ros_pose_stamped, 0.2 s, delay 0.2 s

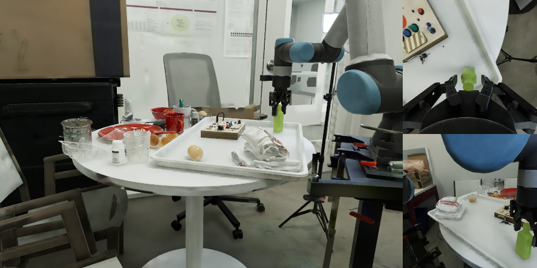R 382 -312 92, 0 1 -100, -42 -91 -1, 63. Camera 264 986 320, 33 -91 -25, -94 -34 1
pose: {position: {x: 0.3824, y: -0.3116, z: 0.0917}, orientation: {x: -0.977, y: 0.215, z: 0.000, w: 0.003}}
gripper: {position: 0.0630}

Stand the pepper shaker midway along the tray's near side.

pose: {position: {x: 0.3979, y: -0.3088, z: 0.1744}, orientation: {x: -0.977, y: 0.211, z: -0.009, w: 0.002}}
gripper: {position: 0.0631}
